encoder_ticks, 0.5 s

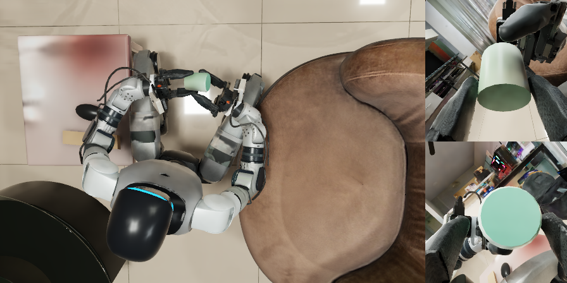R joints -19 -24 14 12 64 32 57, 286 -9 572, 26 92 28, 71 1 -70, 73. L joints -13 26 -16 9 0 -41 -40, 286 17 571, 40 -92 5, -66 -33 -67, 49. Camera 286 -86 1546, -14 0 -99, 30 -95 -4
1836,1779,2209,2180,2774,2408,2702,73,1897,2344,1867,2152,2054,1584,1591,49

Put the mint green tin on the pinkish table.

1886,1696,2183,2227,2771,2385,2834,74,1997,2523,1932,2102,2054,1662,1539,6
